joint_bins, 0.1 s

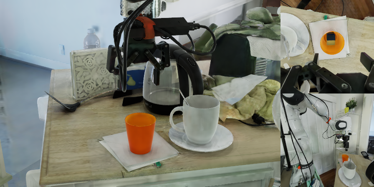R joints -18 -16 -5 -145 0 130 21, 404 -168 176, 1 1 -100, 68 73 1, 88. Camera 34 573 498, 41 -83 -38, -90 -44 0

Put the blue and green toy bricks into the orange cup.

128 128 128 128 128 127 128 255
